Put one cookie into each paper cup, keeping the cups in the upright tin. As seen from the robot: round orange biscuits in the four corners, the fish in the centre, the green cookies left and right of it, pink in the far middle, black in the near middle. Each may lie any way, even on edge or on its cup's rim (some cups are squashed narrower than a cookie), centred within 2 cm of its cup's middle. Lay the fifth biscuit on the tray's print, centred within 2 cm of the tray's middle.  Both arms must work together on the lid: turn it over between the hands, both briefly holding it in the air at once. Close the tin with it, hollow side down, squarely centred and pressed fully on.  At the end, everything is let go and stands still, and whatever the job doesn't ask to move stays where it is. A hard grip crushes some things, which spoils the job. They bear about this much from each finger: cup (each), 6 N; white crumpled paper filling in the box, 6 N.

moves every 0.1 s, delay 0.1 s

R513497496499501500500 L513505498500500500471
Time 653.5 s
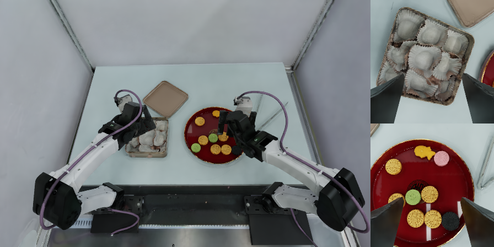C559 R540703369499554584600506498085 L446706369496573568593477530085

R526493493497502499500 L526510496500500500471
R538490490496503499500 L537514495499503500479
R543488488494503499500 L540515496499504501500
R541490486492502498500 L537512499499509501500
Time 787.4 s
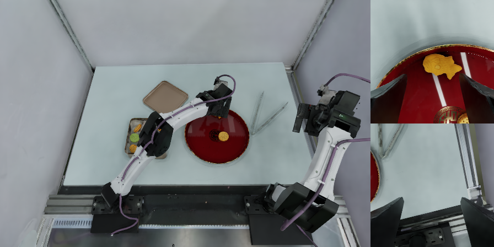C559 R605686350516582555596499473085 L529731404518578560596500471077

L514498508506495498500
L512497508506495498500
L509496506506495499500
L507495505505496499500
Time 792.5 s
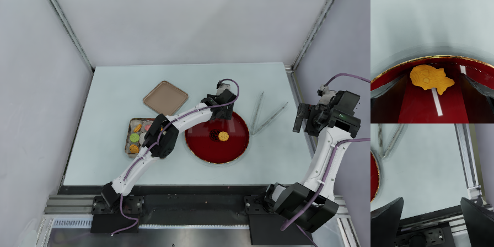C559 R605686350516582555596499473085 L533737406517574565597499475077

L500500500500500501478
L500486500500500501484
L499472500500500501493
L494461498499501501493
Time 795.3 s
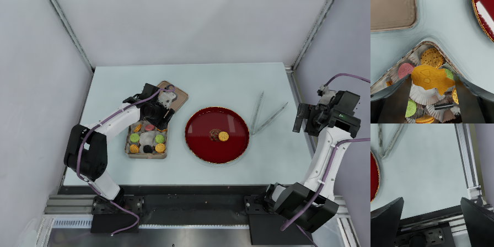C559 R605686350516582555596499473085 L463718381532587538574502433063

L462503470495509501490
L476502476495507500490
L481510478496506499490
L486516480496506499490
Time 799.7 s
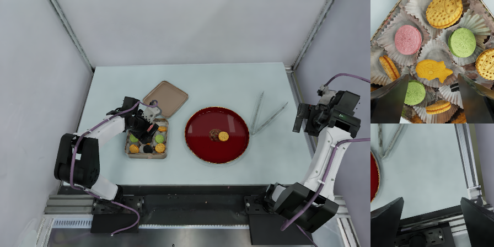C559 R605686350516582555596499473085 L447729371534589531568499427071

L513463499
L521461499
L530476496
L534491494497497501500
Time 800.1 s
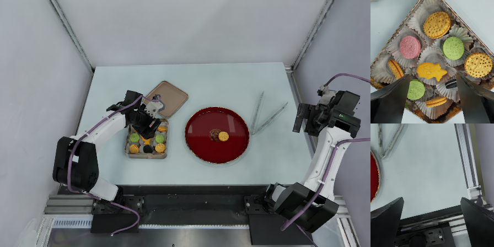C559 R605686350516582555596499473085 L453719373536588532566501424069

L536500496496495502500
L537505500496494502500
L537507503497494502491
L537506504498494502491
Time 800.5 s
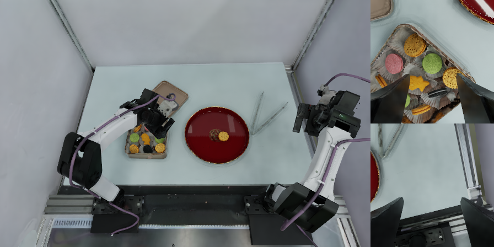C559 R605686350516582555596499473085 L466718371536589529564499423067

L538504506500494501494
L540503507500494501500
L541504508501494501500
L541505509501494501500
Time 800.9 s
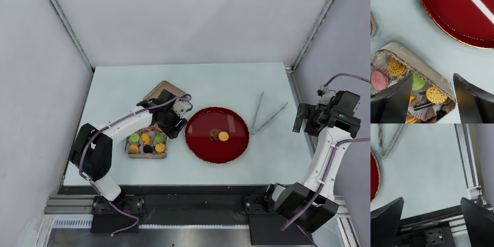C559 R605686350516582555596499473085 L480720371534590527563499423060

L540507508501494501500
L540507508501494501500
L540507508501494501500
L541507507500494501500
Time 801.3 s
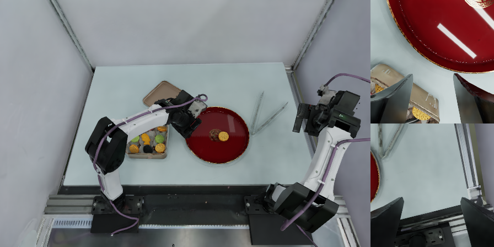C559 R605686350516582555596499473085 L494722372534590527564499423060

L539508506500494502500
L538509505499494502500
L537509504499495503500
L536510503499495503500
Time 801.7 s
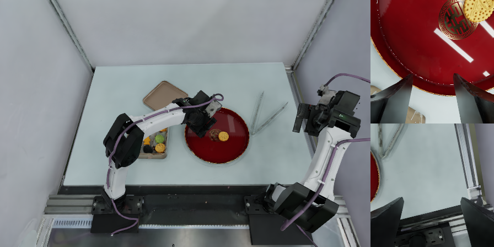C559 R605686350516582555596499473085 L510723373534590527564498423060

L536510503499495503500
L535511502499495503500
L521509502499495503500
L517509502499495503500
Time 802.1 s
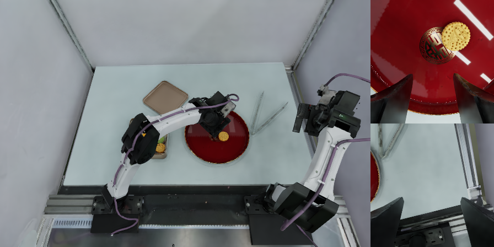C559 R605686350516582555596499473085 L524726373534590526564498423060

L514509502499495504500
L518508505500496503500
L512509502500496503500
L506511499500497504500
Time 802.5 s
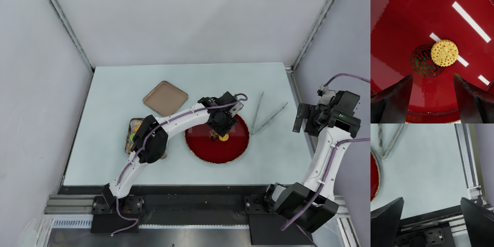C559 R605686350516582555596499473085 L532727374534590526565498424060

L504509500500496503500
L507507504501496502500
L507507504501496502500
L505508504501497502500
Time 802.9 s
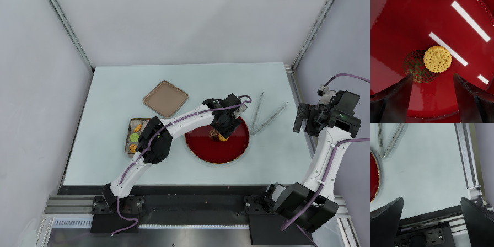C559 R605686350516582555596499473085 L535729373533591525565498424060

L504508503500497503500
L503508503500497503500
L504507503501497502500
L500507502500497503500
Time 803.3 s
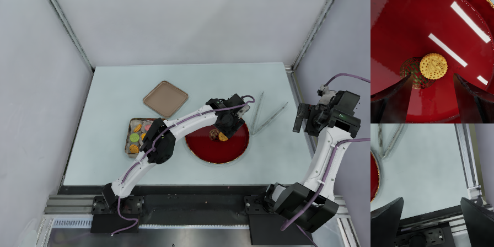C559 R605686350516582555596499473085 L538730374533591525565498424060

L498506501500497503500
L497504503501496502500
L495505503501496502500
L495505503501497502500
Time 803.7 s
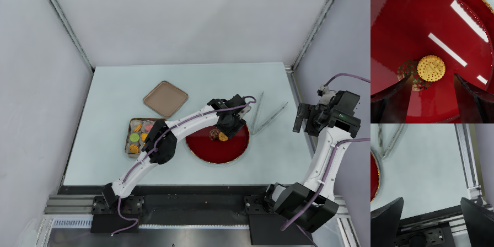C559 R605686350516582555596499473085 L539730374533591525565498424060

L495505502501497502500
L496505502501497502500
L496505501
L497504501
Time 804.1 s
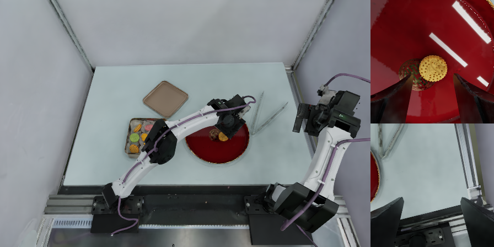C559 R605686350516582555596499473085 L538731374531591527567499425060

L499503500
hold
L502499501
L502498501
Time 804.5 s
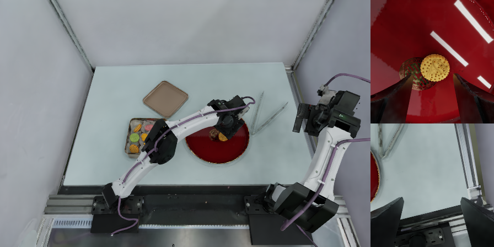C559 R605686350516582555596499473085 L537732374529592527568500426060

L502499501
L502498501
L502498501
L502499501
L502498501
L502499501
L502499501
L502499501
L501498501
L501499500
hold
L501504500
L501509500
L501512499
L499515498
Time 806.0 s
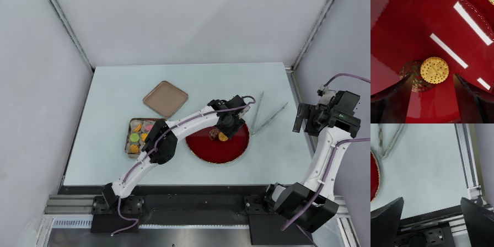C559 R605686350516582555596499473085 L538731375531591528568500426060

L497518496
L496519496
L496520496498501502500
L496519496
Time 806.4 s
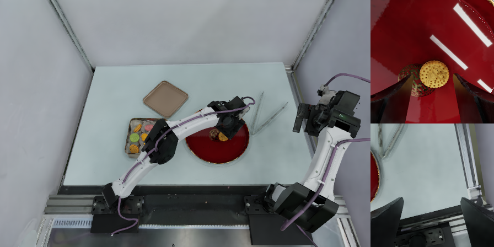C559 R605686350516582555596499473085 L539734375532591528568500426060

L497516496
L497513496
L497511496
L496511496
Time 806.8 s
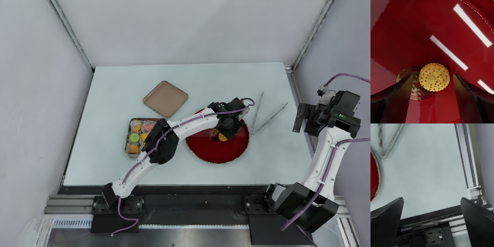C559 R605686350516582555596499473085 L539735375532590529568500426060

L495511496498501503500
L495510496498501503500
L496507497
L497504497
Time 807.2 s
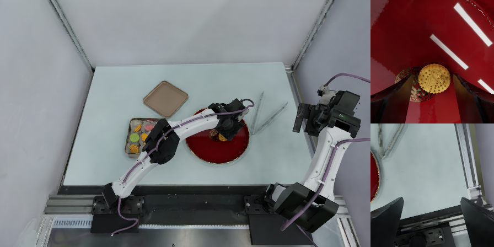C559 R605686350516582555596499473085 L538737375531591528568500426060

L498501498
hold
hold
L499500499500500500478
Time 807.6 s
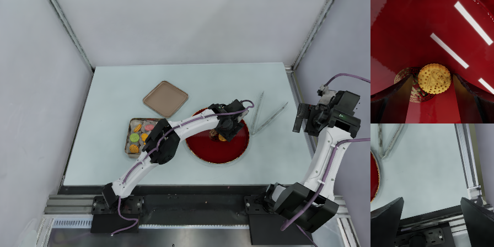C559 R605686350516582555596499473085 L538738374530591528567500426060

L499500499500500500478
L499492499500500500484
L499483500500500500491
L498475500500500500491
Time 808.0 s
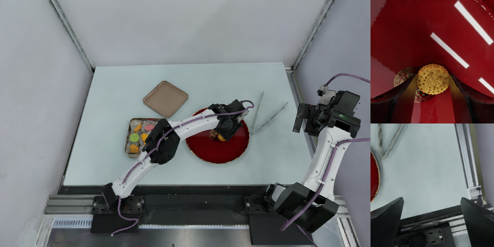C559 R605686350516582555596499473085 L538738374530591527567500426047

L497468500500500500492
L494467504
L487470506
L481477508
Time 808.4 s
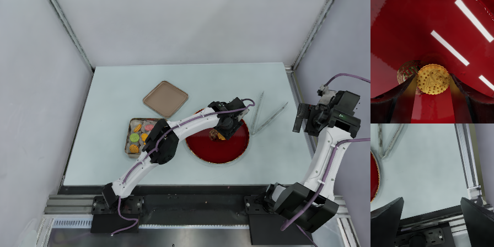C559 R605686350516582555596499473085 L537735374528592526567501425047

L476479511501499497490
L483481513503499495490
L493482517505498493490
L503483516506499492490
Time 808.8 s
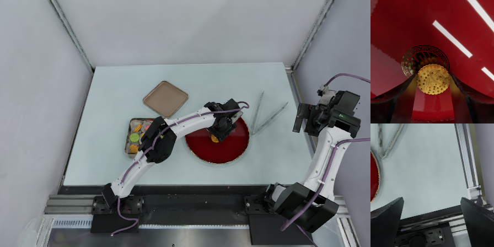C559 R605686350516582555596499473085 L529738373523595522566501425047

L507481514505499492490
L508483511505500492490
L507486511505499493490
L505489510504499494490
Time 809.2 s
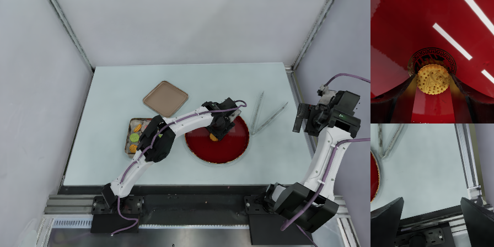C559 R605686350516582555596499473085 L528738374525594524567501425047

L505492510504499494490
L505494510504499494490
L505495510504499494490
L506495510503499495490
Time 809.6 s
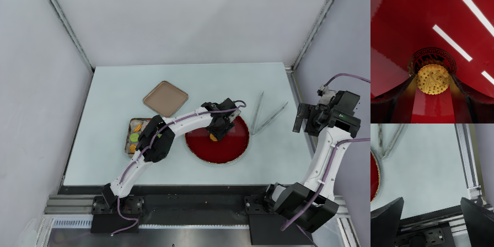C559 R605686350516582555596499473085 L528738374526593524566501425047

L505495510503499495490
L505495510503499495490
L505495510503499496490
L505495510503499496490
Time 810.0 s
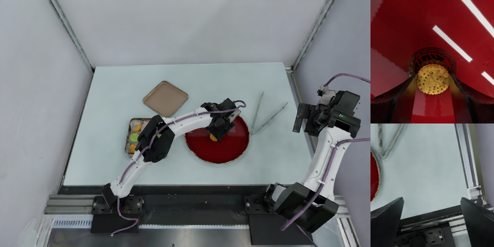C559 R605686350516582555596499473085 L528738374527593525566501425047

L505495509503499496490
L503495506502499497490
L501496502
L499496501
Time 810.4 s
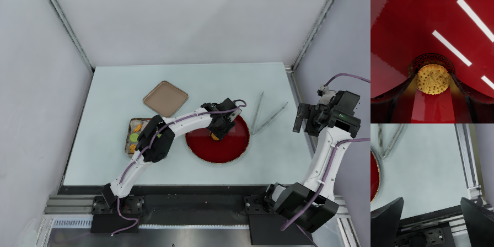C559 R605686350516582555596499473085 L530738376530592527566500425047

L499496501
L500496501
L500495501
L500496501
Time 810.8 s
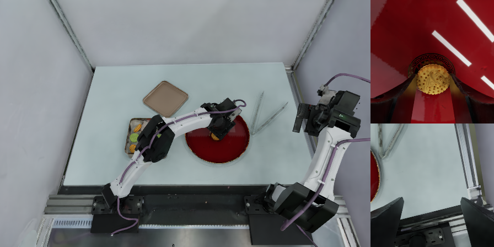C559 R605686350516582555596499473085 L530738376530592527566500425047

L500496501
L500496501
L500496501
L500496501
L500496501
L500496500
L500496500
L500496500
L501497499
L501498499
hold
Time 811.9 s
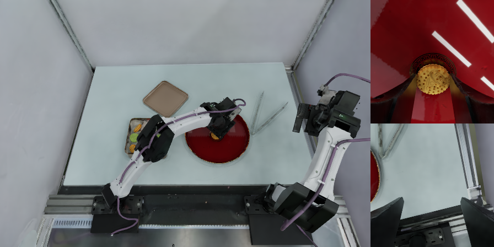C559 R605686350516582555596499473085 L530737376530591527567500425047

hold
hold
L500500499499500501514
L500500499499500501512
L498486501500500500510
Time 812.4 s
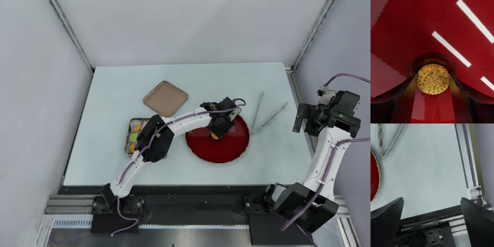C559 R605686350516582555596499473085 L530737376530591527567500425053

L496472503
L486469511501499499500
L477469519
L467478526503499498500
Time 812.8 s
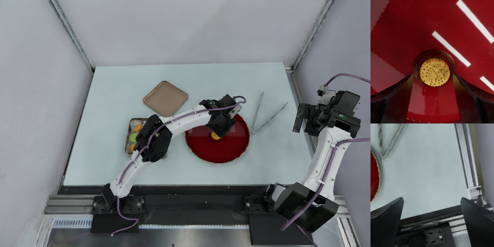C559 R605686350516582555596499473085 L529732378531591528567500426059

L462490528502500499500
L461502525502501499500
L467506525503502498500
L471505526504502496468
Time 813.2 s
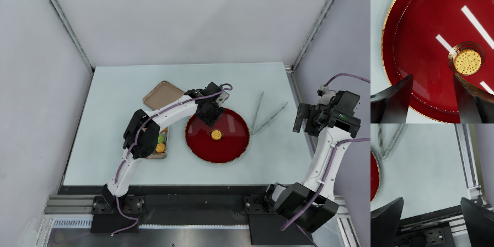C559 R605686350516582555596499473085 L516726387531590532571500430059

L474500528505503495468
L475496530506503494477
L475496530507503493500
L474499530507502493500
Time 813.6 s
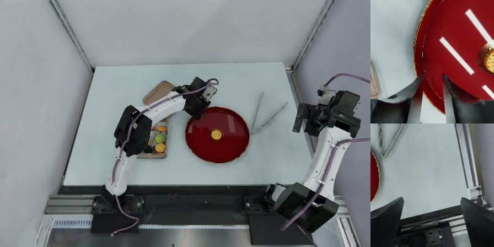C559 R605686350516582555596499473085 L505726396533588535573500431026

L472501530507502494500
L473502531507502494500
L475502530508503494500
L475502530508503493500
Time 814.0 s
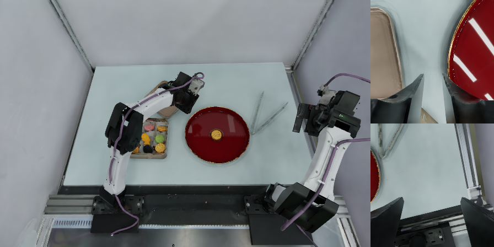C559 R605686350516582555596499473085 L494726405536584541575500434026

L475502530508503493500
L475501531508503493500
L475501531508503494500
L475502531508503494500
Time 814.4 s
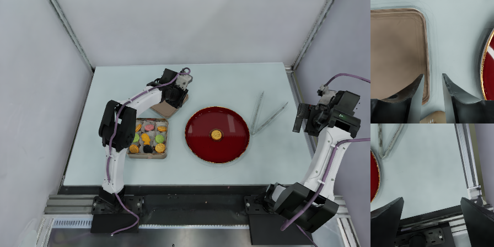C559 R605686350516582555596499473085 L483726414539580546577500436026

L475504530508503494500
L475508529507503495500
L474511528506503495500
L474514528505503496500
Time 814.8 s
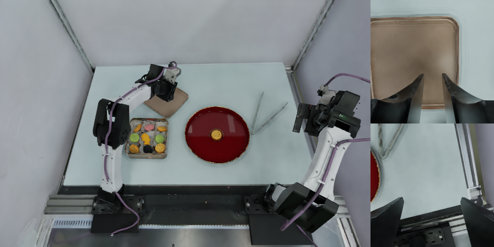C559 R605686350516582555596499473085 L473724424542574553578501438026

L475518529505504496500
L475520531504504496500
L475519534504504496500
L478517533505504496500
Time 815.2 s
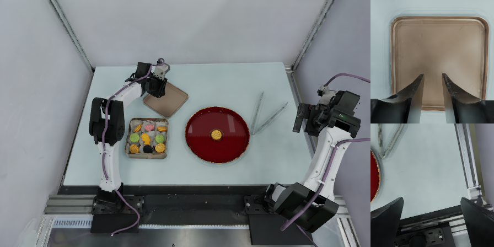C559 R605686350516582555596499473085 L462725432543570557580501440026

L482516530505504497500
L487517524504504497500
L495517517502505498500
L499517514502505498500
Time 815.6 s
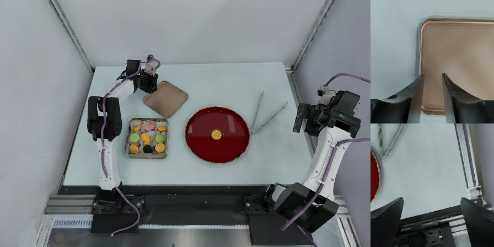C559 R605686350516582555596499473085 L452726440543567561581501441026

L500518513501505498500
L498519513501505499500
L498520512501504499500
L496521510500504499500
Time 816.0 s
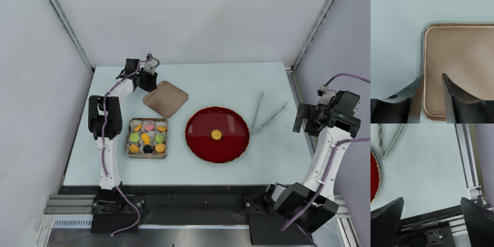C559 R605686350516582555596499473085 L452726443545565561580501440026

L496520509499503499500
L497519510500504499500
L498520508499504499500
L501521504498504499500
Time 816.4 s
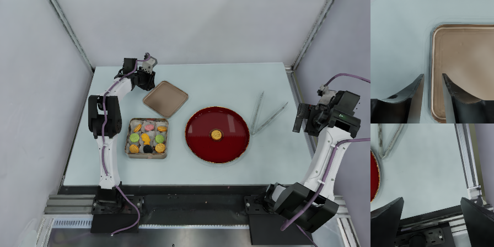C559 R605686350516582555596499473085 L449726446545564562580502440026

L503521502498504499500
L504522500497504499500
L504521500497504499500
L504521500497503499500
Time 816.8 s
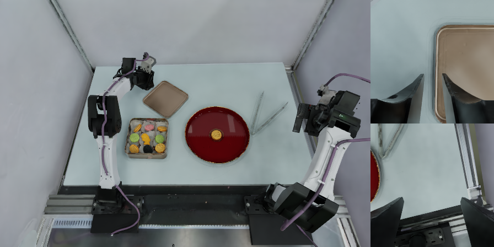C559 R605686350516582555596499473085 L448727447545564562580502440026

L504521499497503499500
L503520498497503500500
L502513499
L501503500
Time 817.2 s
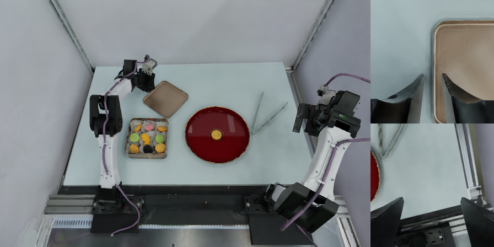C559 R605686350516582555596499473085 L449732446547565560579500438026

L501496501
L500494502
L500496501
L499497500
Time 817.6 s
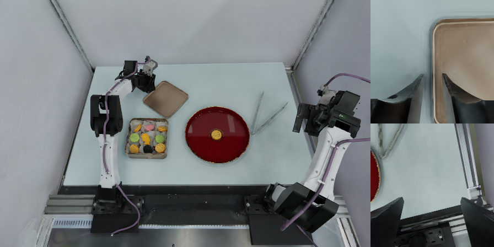C559 R605686350516582555596499473085 L449733446547565559578500437026

L500498500
hold
hold
L499498499
L499498500
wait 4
L500498500
L500498500
hold
L501502502
L502506504
L503506504
L501509504
L501513504
L501516503
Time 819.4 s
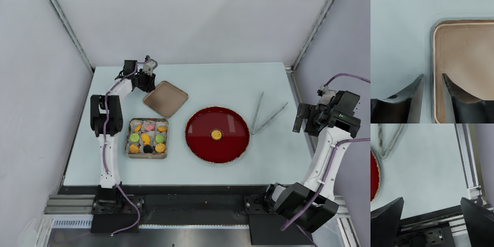C559 R605686350516582555596499473085 L449732447547565559578500437026

L501516503
L501519503
L501523503
L501523502
L501524501
L501523500
